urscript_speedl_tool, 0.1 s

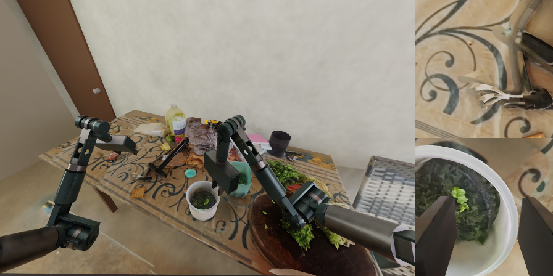R 53 507 352, -1 100 0, 56 1 -83, 33. L -407 494 554, 3 88 47, 100 0 -7, 80. Base. Camera 673, 1 58 81, 100 -2 0

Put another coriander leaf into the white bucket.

speedl(in_tool([0.000, 0.000, 0.000, 0.00, 0.00, 0.00]), a=5) # right
rq_move(150) # right
speedl(in_tool([0.000, 0.000, 0.000, 0.00, 0.00, 0.00]), a=5) # left
rq_move(0) # left
set_base([0.000, 0.000, 0.00])
